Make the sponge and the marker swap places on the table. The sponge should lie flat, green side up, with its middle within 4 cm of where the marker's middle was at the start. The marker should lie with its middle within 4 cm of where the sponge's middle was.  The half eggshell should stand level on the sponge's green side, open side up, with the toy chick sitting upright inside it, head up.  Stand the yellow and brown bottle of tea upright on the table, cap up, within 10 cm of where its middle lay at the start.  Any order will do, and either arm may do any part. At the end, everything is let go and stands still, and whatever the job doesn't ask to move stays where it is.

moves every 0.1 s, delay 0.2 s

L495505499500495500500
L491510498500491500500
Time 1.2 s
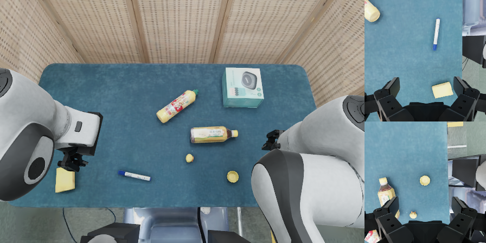C568 R558642275500600496491496400085e548554161 L432639287498600500492500400085e425554169

L482520496500482500500
L474530494500474500500
L468538493501468500500
L465543491501465500500
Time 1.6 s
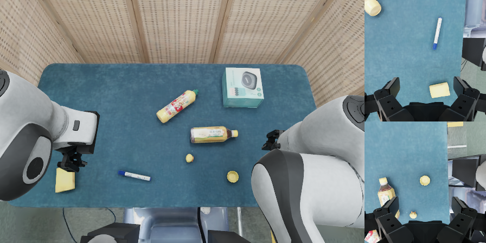C568 R558642275500600496491496400085e548554161 L429642287498600500506500400085e426554169

L464544491501464499500
L465544490501463499500
L465544491501462499500
L466543491501462499500
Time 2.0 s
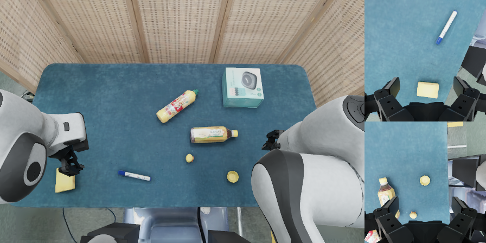C568 R558642275500600496491496400085e548554161 L416655284498600500544501410085e431552172

L467543491500462499500
L467543491500462499500
L467544492500462499500
L467544492501462499500
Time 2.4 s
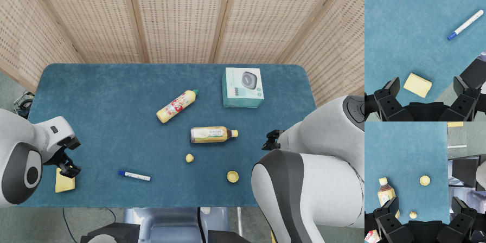C568 R558642275500600496491496400085e548554161 L407665282498600499571501430085e433551178

L467545492500462499500
L467545492500462499500
L467545492500462499500
L467545493500461499500
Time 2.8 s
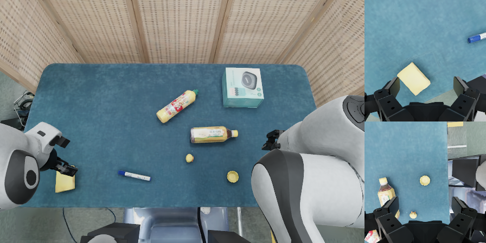C568 R558642275500600496491496400085e548554161 L396676279498600500592501461085e432548189

L469543493500463498500
L470542493500464498500
L475536495500471499500
L479529497500476499500
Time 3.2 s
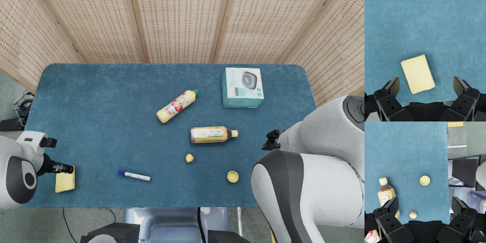C568 R558642275500600496491496400085e548554161 L386688276499600500600501498085e428546202

L487519501500484499500
L493511503500491499500
L497506503500495500500
L498503503500496500500
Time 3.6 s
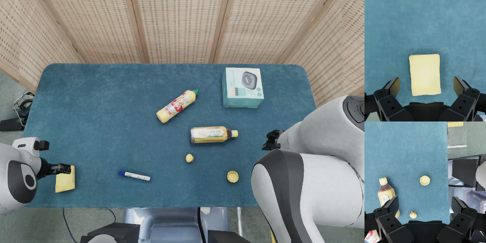C568 R558642275500600496491496400085e548554161 L381694275500600500599500516085e423546210

L498502502
L499502501
L499503501
L499502500
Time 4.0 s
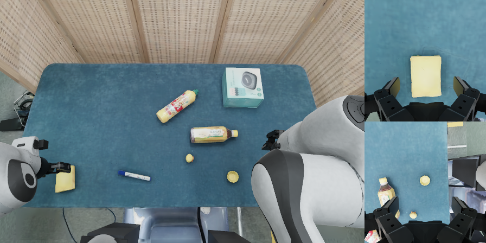C568 R558642275500600496491496400085e548554161 L381695276500600500598500518085e422547211

L500502500
hold
hold
hold
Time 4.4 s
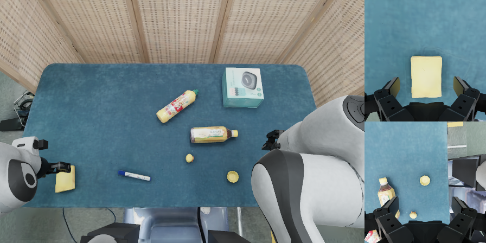C568 R558642275500600496491496400085e548554161 L381695275500600499598500519085e421547212

hold
L500511501500501500500
L500521500500502500500
L500528500
L500524498
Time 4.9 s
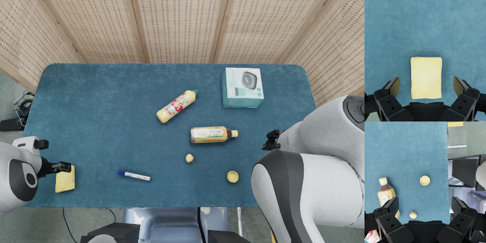C568 R558641275500600496491496400085e548554161 L381697276500600500598500519085e420547214

L500522498
L499518500
L498516501
L498514501
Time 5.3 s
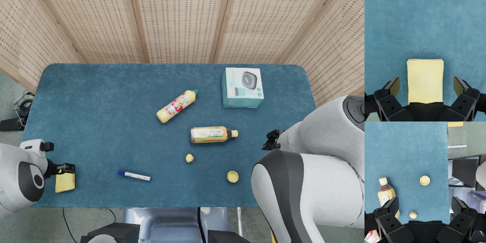C568 R558641275500600496491496400085e548554161 L381704276500600500598500519085e416549221

L498513500
L498512500
L498512500
L498511500
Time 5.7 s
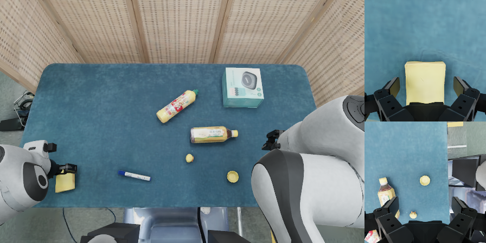C568 R558641275500600496491496400085e548554161 L381707276500600500598500519085e413550225

L498508500
L498505499
L498503499
L498501499
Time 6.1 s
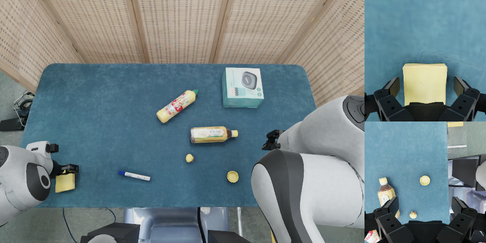C568 R558641275500600496491496400085e548554161 L381710276500600500598500519085e411551228

L498500499
L498500499
L498500499
L498500499
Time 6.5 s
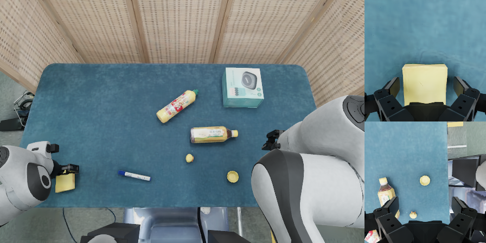C568 R558641275500600496491496400085e548554161 L381710276500600500598500518085e411552229

L498500499
hold
hold
hold
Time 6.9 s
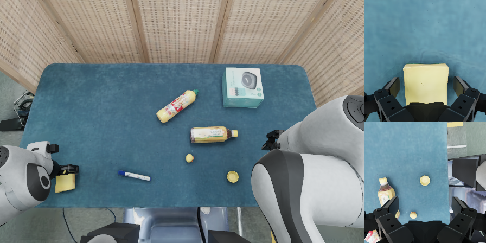C568 R558641275500600496491496400085e548554161 L381710276500600499598500517085e410552228

hold
hold
L501500500500501500460
L501500500500501500460
L501500500500501500460
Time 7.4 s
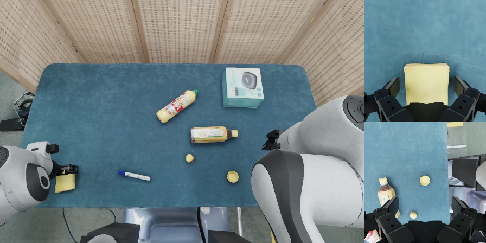C568 R558641275500600496491496400085e548554161 L380710276500600499598500517081e410552228

L501500500500501500460
L501500500500501500460
L501500500500501500460
L500491500500501500460
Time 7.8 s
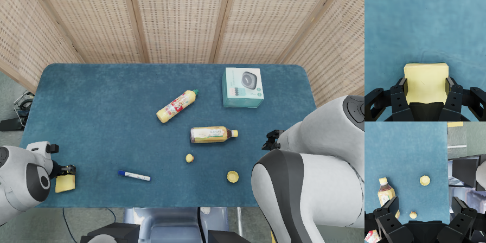C568 R558641275500600496491496400085e548554161 L381710276500600499599500517052e410552228

L500482500500500500460
R491503500498502504500 L512468501503503493460
R482507500497503508500 L524456501506506487490
R464514500493507516500 L541451503511509478490
